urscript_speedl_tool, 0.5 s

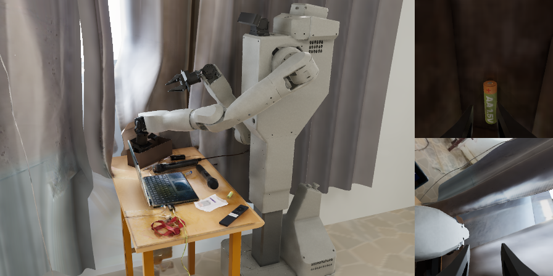R -184 444 1930, -92 31 -24, -38 -83 41, 31. L -353 833 1996, -14 97 18, 79 22 -57, 23. Camera 874, 0 34 94, 100 0 0

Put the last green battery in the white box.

speedl(in_tool([0.000, 0.000, 0.000, 0.00, 0.00, 0.00]), a=5) # right
rq_move(165) # right
speedl(in_tool([0.021, 0.005, -0.123, 0.10, 0.01, 0.02]), a=5) # left
rq_move(191) # left
